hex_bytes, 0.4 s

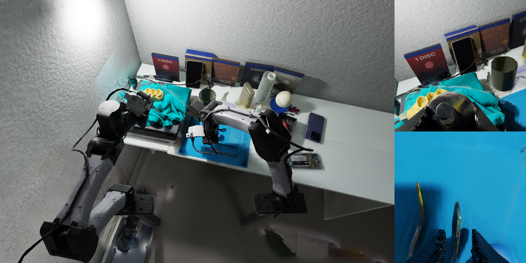R 57 924 438, 1 100 -1, -3 1 100, 24. L -178 656 470, 43 28 86, 84 22 -50, 31. Camera 946, 0 88 47, 100 0 0

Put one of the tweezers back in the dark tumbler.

7FF7FC8138118047F1D5C800800800800800800B33
